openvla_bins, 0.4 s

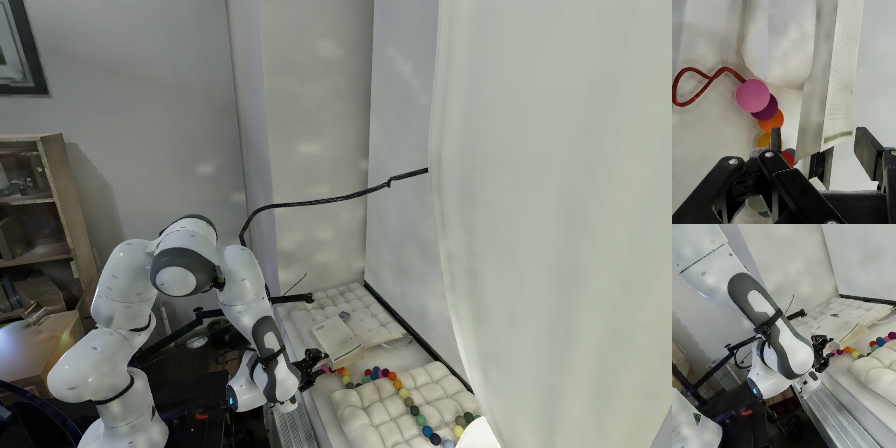R -42 481 1074, 68 6 73, 21 -97 -12, 56. Camera 896, 0 -94 -34

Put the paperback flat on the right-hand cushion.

143 126 144 128 128 128 164
